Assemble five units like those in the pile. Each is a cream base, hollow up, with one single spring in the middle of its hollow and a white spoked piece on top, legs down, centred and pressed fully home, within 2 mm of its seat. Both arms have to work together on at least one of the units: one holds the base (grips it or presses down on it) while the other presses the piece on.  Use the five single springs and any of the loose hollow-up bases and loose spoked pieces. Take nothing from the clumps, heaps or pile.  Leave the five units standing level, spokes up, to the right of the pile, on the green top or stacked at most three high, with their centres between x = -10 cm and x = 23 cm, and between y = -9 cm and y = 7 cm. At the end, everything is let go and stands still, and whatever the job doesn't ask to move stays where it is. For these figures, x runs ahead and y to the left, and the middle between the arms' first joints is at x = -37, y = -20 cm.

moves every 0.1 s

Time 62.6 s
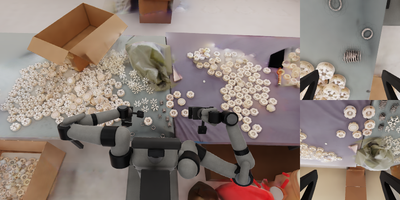C558 R568721367503581559400502502089e606718281 L461772376499600500498500400089e405685325

Re500500500
R499499501500500502500e500500501
R498499503499500504500e501500502
R497499505498501507500e501501504
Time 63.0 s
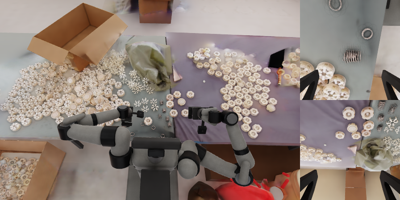C558 R568721368501582558400500502089e607718281 L461772376499600500498500400089e405685325

R497496508498502510500e501501506
R497493510498503512500e502502507
R496492511498503514500e502502507
R495491512498503515500e502502508
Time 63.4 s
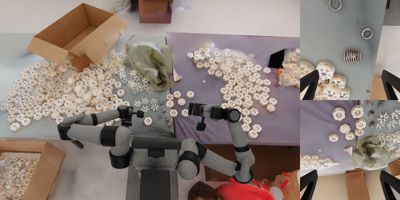C558 R566720372490583555401484506089e607719284 L461772376499600500498500400089e405685325

R495490514497503517500e502502510
R495488516497503519500e502502512
R494486518497504520500e502502512
R494485519496504521500e502501514
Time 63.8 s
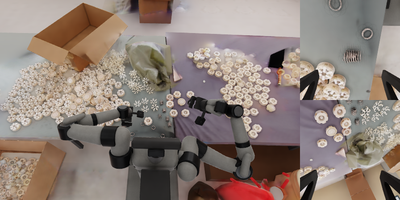C558 R564718378471581551409460512089e608720289 L461772376499600500498500400089e405685325

R493485520495504522500e502500515
R493483522494504523500e502500516
R492483524494504523500e502500518
R493482525494504523500e501499518
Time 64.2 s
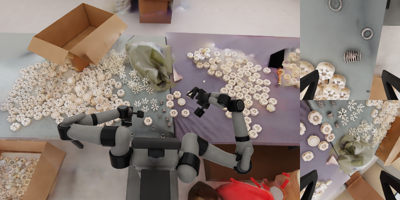C558 R561714385452574546424438520089e609720294 L461772376499600500498500400089e405685325

R492482526493504523500e501499519
R491483527491504523500e500498520
R490483528491504523500e500497520
R490484529490505522500e499496520
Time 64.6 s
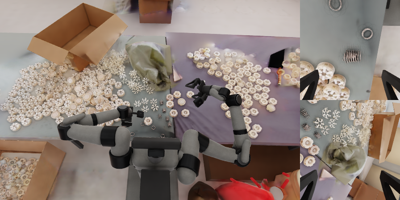C558 R556709397430559540452420534089e610720303 L461772376499600500498500400089e405685325

R489487529489505521500e499495520
R486490529488504520500e498494520
R484492529487504519500e498492521
R483496529486505517500e497492520
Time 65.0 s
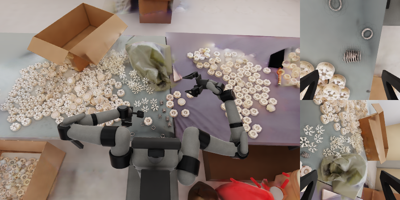C558 R549708408417545534477418552089e609717311 L461772376499600500498500400089e405685325

R481499527486505515500e496491519
R479504525485505514500e496490519
R477508523484505511500e495488518
R476512520484505509500e495487518
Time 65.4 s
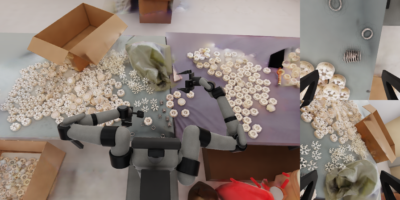C558 R539713417412537529494430571089e607714318 L461772376499600500498500400089e405685325

R475516517484504507500e494486517
R475521513483505504500e494486516
R476525510483505501500e493485515
R477527505484505500500e493484514
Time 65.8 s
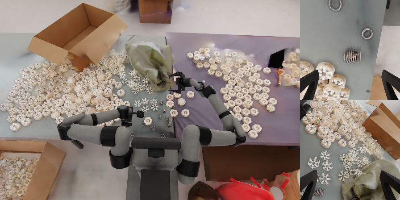C558 R528725420411539524501450587089e605708324 L461772376499600500498500400089e405685325

R480532503485505498500e493484513
R483535499485505495500e493484511
R486536496486505494500e493484510
R490535494488505493500e493483509
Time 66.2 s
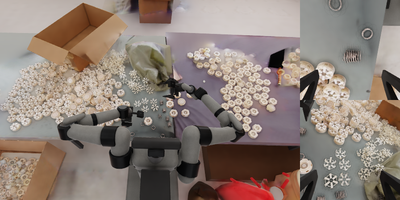C558 R520741417415549518503471596089e602702329 L461772376499600500498500400089e405685325

R495537491488505491500e493484507
R500537490489505489500e494484506
R503535488490505489500e494485505
R507534488492505489500e494486504
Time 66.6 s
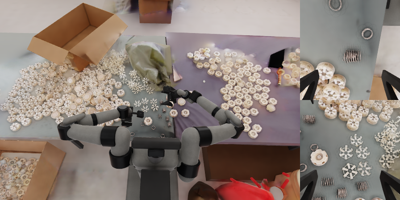C558 R519757410424563512505487599089e600697331 L461772376499600500498500400089e405685325

R510532488493504489500e495487503
R513530488493504489500e495487503
R515526489494504490500e495488502
R516523490496504490500e496489501
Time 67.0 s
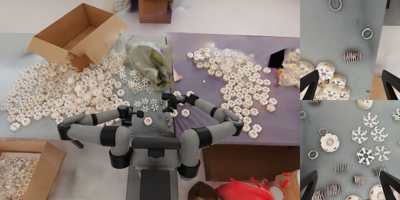C558 R523770403434575508507497600089e598692332 L461772376499600500498500400089e405685325

R516519493497503491500e497491501
R514516494498503492500e497493501
R513512496498503494500e498494501
R510509497499502495500e498496500
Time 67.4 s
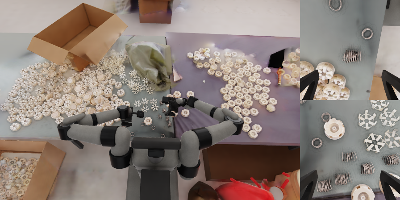C558 R527776399441581505510500600089e597689332 L461772376499600500498500400089e405685325

R508505501500502497500e499497500
R505502503e499499500
R504501503
R503501503
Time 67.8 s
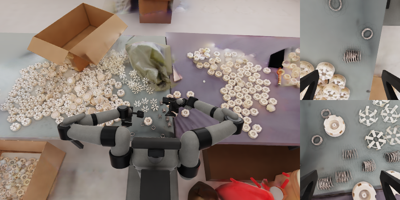C558 R527776399443582506510500599089e597689332 L461772376499600500498500400089e405685325

R503501503
R503501503
R503501502
R502500501
